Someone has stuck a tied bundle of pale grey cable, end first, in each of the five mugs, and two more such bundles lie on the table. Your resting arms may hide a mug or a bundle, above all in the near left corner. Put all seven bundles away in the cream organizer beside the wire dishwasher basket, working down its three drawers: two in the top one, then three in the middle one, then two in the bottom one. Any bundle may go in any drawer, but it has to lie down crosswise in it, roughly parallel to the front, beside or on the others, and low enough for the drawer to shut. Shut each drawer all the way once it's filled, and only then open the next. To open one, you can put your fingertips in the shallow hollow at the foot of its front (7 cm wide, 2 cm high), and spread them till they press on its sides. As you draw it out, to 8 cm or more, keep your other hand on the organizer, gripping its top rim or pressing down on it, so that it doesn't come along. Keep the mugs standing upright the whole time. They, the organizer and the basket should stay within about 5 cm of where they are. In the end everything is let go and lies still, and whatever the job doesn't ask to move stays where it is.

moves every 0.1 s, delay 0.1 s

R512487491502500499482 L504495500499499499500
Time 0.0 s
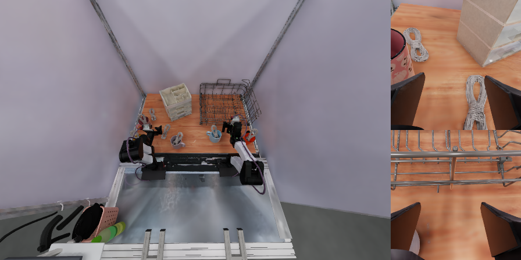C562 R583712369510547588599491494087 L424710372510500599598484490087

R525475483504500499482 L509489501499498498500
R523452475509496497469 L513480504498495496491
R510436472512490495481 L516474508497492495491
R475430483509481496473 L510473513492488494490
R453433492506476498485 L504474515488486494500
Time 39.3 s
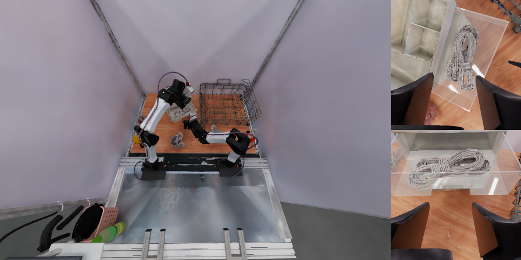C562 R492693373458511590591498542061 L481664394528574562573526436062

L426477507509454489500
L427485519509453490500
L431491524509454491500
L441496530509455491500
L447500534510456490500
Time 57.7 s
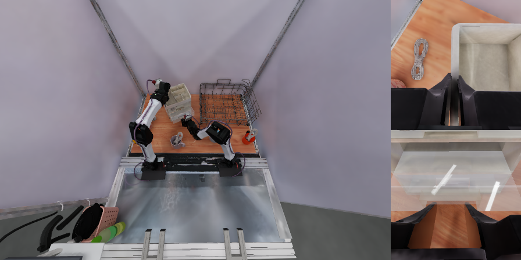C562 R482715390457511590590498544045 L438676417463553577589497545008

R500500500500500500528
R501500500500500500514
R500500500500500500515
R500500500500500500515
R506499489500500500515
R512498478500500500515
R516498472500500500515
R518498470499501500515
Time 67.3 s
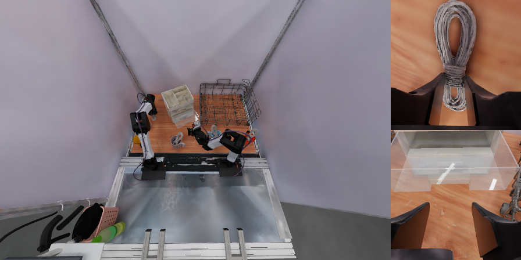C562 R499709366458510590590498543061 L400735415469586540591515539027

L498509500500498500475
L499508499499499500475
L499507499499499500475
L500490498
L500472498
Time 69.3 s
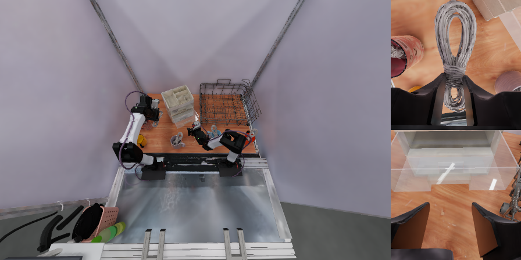C562 R499709366458510590590498543061 L432691371512585552597501476026

L566478478504547514490
L571483506505542513490
L572483526508536512490
L569488541510529510490
L567492547512525509490
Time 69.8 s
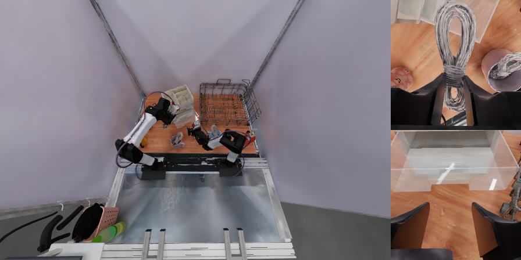C562 R499709366458510590590498543061 L460691368524589539572511431026

L559497551514522507490
L553501553516521507490
L538499547516519506490
L526495543516517505490
L516482530515513502490
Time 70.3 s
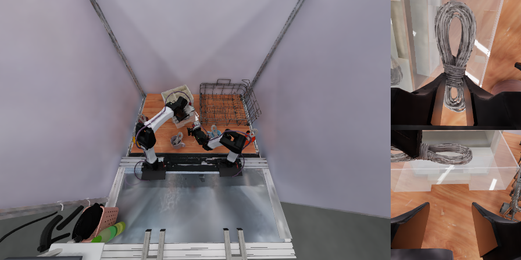C562 R499709366458510590590498543061 L479705384522591536553520417026

L512473520514510500490
L508469511511507499500
L507470507509506499500
L506471505508505499500
L500500500500500500500
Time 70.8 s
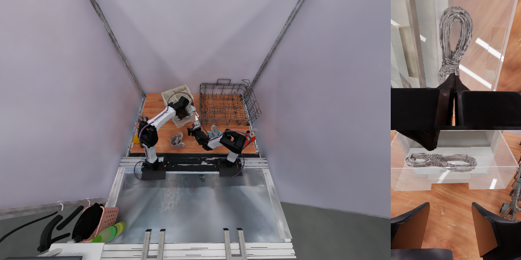C562 R499709366458510590590498543061 L481706390523589540547526416000

L500500500500500500500
L499504497
L499504497
L499504497
L496508498498497497538
L493511500498495493538
L491514501497493490540
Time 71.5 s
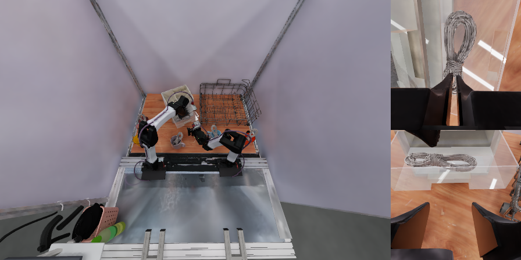C562 R499709366458511590590498543061 L481705391523588542547527416021

L489513501497491488511
L495503501499493489506
L501496499500496491500
L505491497501499493500
L505490495501500494500
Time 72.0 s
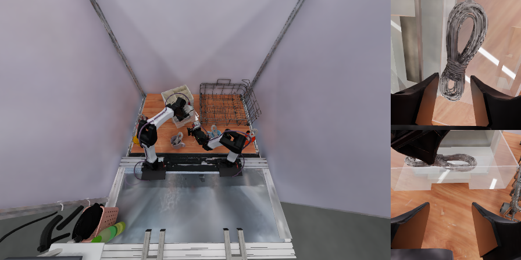C562 R499709366458511590590498543061 L477711393525588541555522419046

L504490494500500495500
L503491493500499495500
L502491494500499496500
L501491495500500497500
L501494498
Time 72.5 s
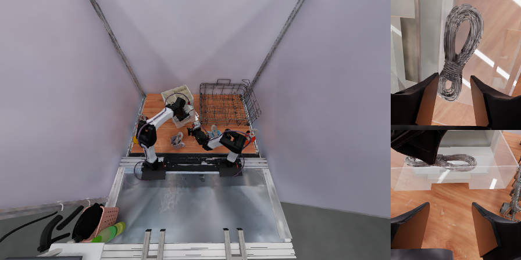C562 R499709366458511590590498543061 L478710392528586542556520420046

hold
L499502500
L498503500
L498503500
L498503500
L498503500
L498502500
L498502500
L499502500
L499502500
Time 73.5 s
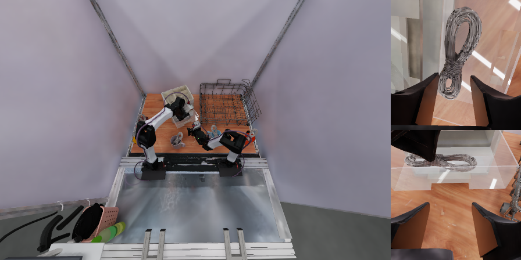C562 R499709366458511590590498543061 L479708391530586542556520420046

hold
hold
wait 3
L501507503501501500500
L500514505502503500500
L500517506502503500500
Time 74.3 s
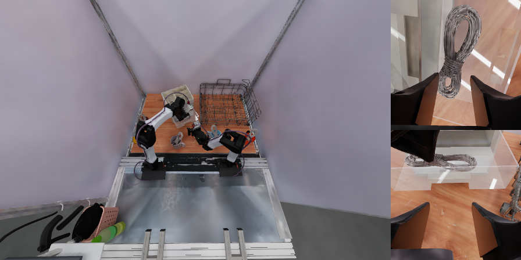C562 R499709366458511590590498543061 L478709391530586542556520420046

L500521506502503500500
L502520505501503500500
L503518505501503499500
L503516506
L503517505
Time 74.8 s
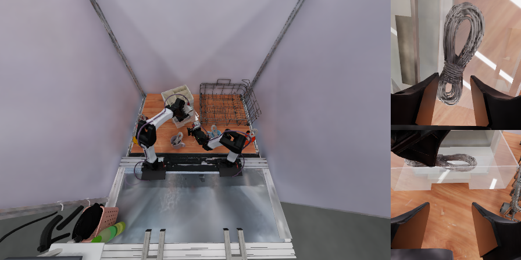C562 R499709366458511590590498543061 L478713392530586541555520419046

L502514504
L503512502
L503509501
L502507501
L502507500501501500460
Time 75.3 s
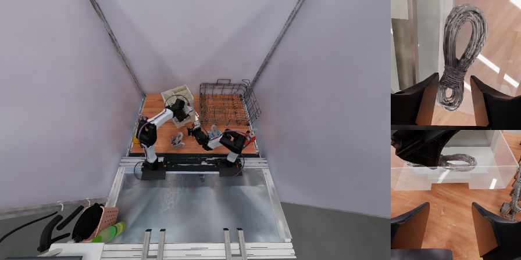C562 R499709366458511590590498543061 L478715393530586542555520419046

L502508500501501500460
L502507500501501500466
L501506499500501500473
L501505498499501500473
L500505497499500500473
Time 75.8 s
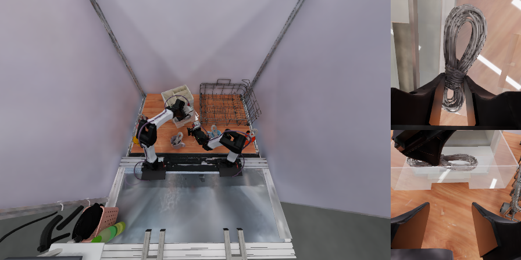C562 R499709366458511590590498543061 L478716394531585543554522419028

L501496494
L502488492
L505480490498501502490
L506472489499502503490
L510463489500503506490
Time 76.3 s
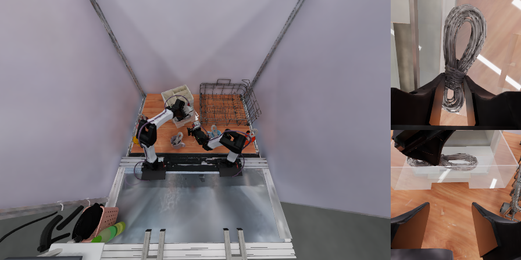C562 R499709366458511590590498543061 L478715394531585543554522418027

L514456493503505508474
L515451497506505509475
L513453499506505510476
L505468498504503509476
L498481498502501508481
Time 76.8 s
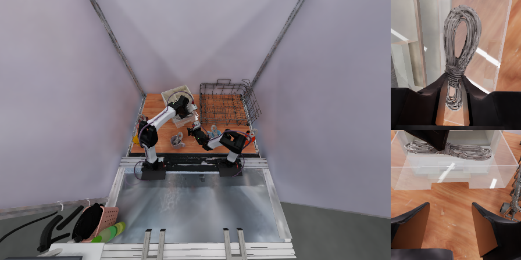C562 R499709366458511590590498543061 L486703392530585543546526415010

L492493496500499507500
L492495497500499506500
L500500500500500500500
L500500500500500500500
hold
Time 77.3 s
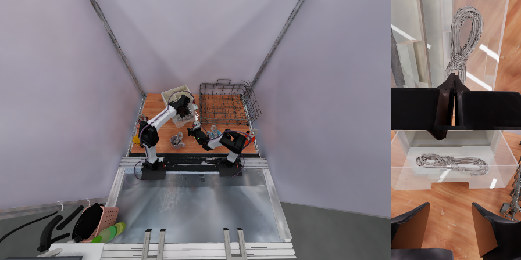C562 R499709366458511590590498543061 L485701392527586543544528415000

hold
L500505502498500501522
L499510504495500502522
L499515505492500502540
L499514506491500502522
L497511505491500502517
L495508504491500502500
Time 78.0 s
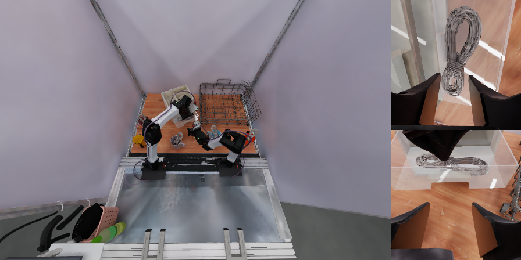C562 R499709366458511590590498543061 L486708393524590536543524413042

L496503501493500501500
L497500498495500500500
L497496496497500500500
L498493498
L498493499
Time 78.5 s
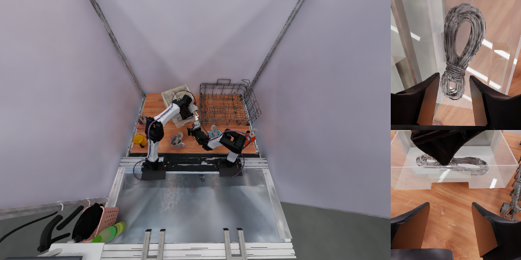C562 R499709366458511590590498543061 L485712394522593531543519412044

L499492500
L499493500
L499496500
hold
hold
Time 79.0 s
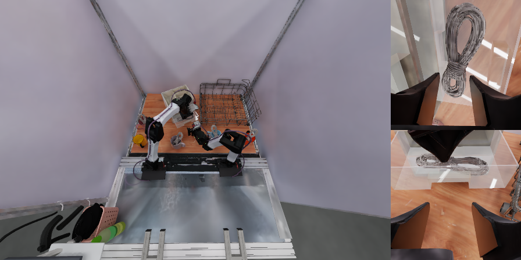C562 R499709366458511590590498543061 L485710394522593530543518412044

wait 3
L500504501
L499509502500501499500
L499513503
L498518503500502499500
L499520504
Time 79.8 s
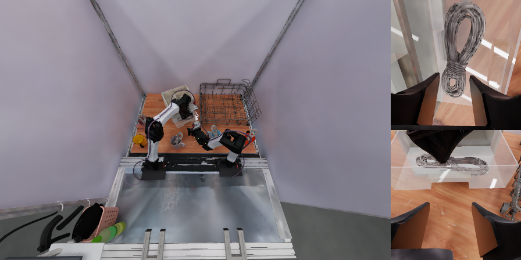C562 R499709366458511590590498543061 L484711394523593529543517411044

L500521504500502499500
L503517502497502497500
L505516500493501495500
L505517497489501495500
L506514495487501494500
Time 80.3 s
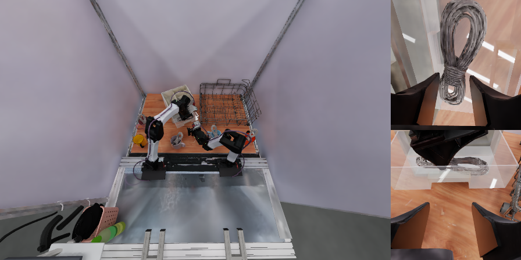C562 R499709366458511590590498543061 L484716394525593525542513410044

L505509494490501495500
L503509492492500497500
L502508492495500499500
L502508493496500500500
L501508493496500500460
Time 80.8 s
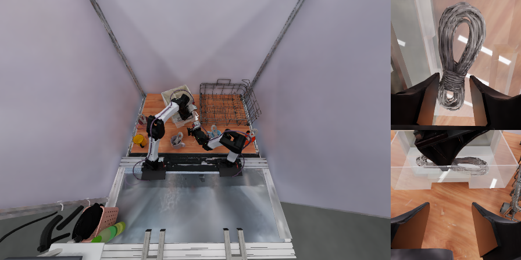C562 R499709366458511590590498543061 L485717394530594519542506409044

L501508493496500500460
L501508494496500500468
L501507495497500500471
L501507495497500500471
L500507496497500501471
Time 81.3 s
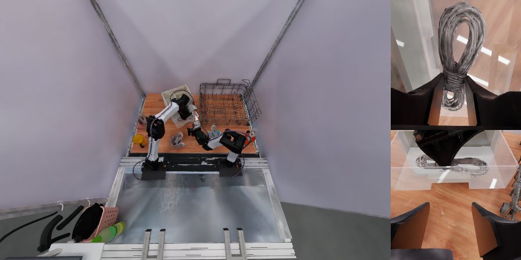C562 R499709366458511590590498543061 L485717394530594518542504409030

L500507496
L500506496
L499506497
L498506498
L498506498
L498506498
L498506498
L498506498
L498506498
L498506498
L498506498
L499506498
L499506498
L499501498
L500496498
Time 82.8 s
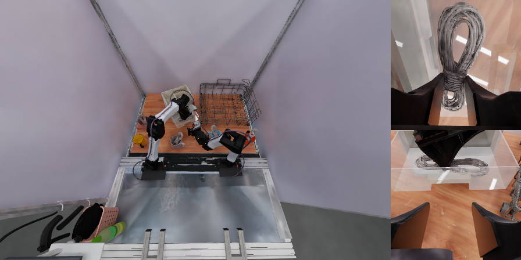C562 R499709366458511590590498543061 L485717393530594517541503409030

L500492498499498502490
L500488499500497502490
L499485499504494504490
L498481500507491507490
L496478501510488509490
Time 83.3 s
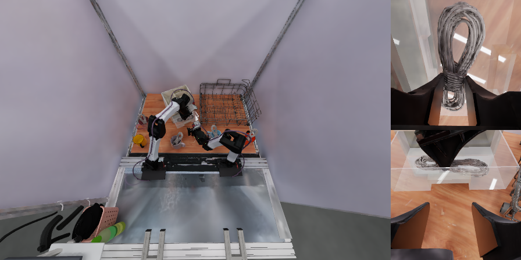C562 R499709366458511590590498543061 L485717393529594516543502410030

L494475502512486511490
L493472503514485511490
L491470505515485510490
L491470506514488508490
L491470507513491505490
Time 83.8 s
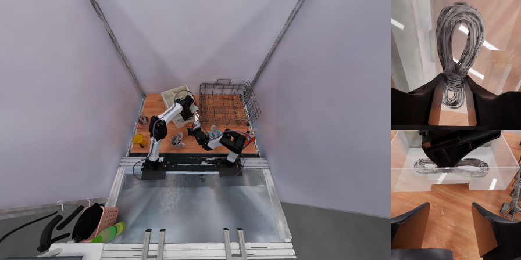C562 R499709366458511590590498543061 L486717392517596522552511415030

L490471508511494504490
L490471508511495503490
L491471508511496503490
L491471508511497502490
L492472508510497502490
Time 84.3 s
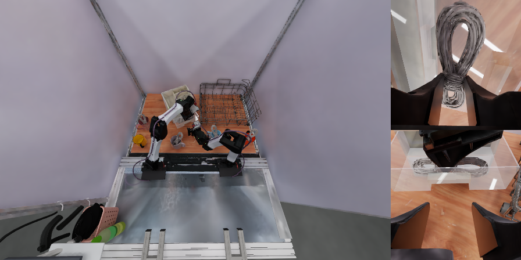C562 R499709366458511590590498543061 L485717392513596525556514418030

L495474507509498500490
L500478506507499499490
L502485505505500498490
L504494504503500498490
L505499503
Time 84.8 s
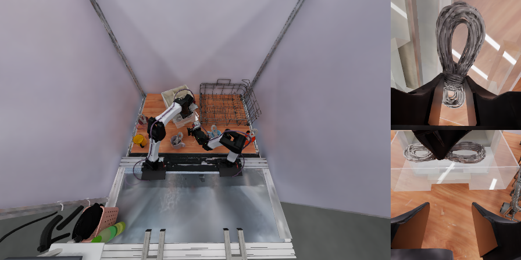C562 R499709366458511590590498543061 L482710393509594533557522421030

L505501503
L505501503
L505501503
L504501503
L503501502
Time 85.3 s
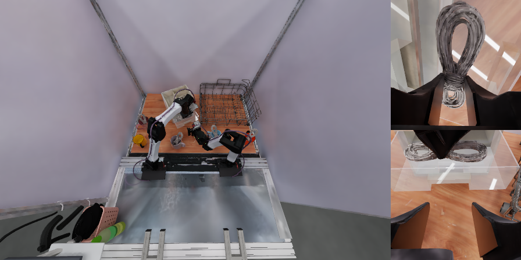C562 R499709366458511590590498543061 L483709393510594533557522421030

L502502501
L501502501
L501502500
hold
hold
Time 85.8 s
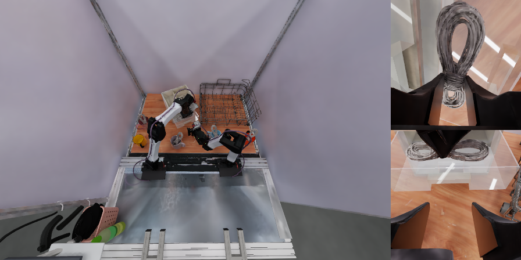C562 R499709366458511590590498543061 L483709394510593534557523421029

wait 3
L499509502501500500490
L499516504503499501490
L498521504503499501490
L496522503
L497512504
L498504505503499500490
